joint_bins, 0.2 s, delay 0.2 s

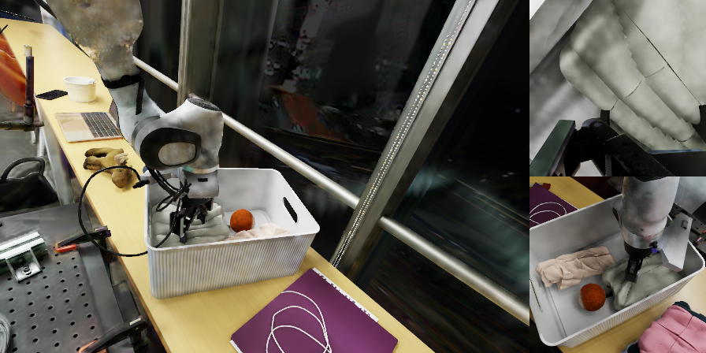R joints 14 31 -6 -127 6 157 63, 536 65 41, 0 -1 -100, 87 49 -1, 72. Camera 292 -411 548, 60 63 -49, 78 -58 21

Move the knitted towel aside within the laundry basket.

127 128 128 128 127 128 128 210
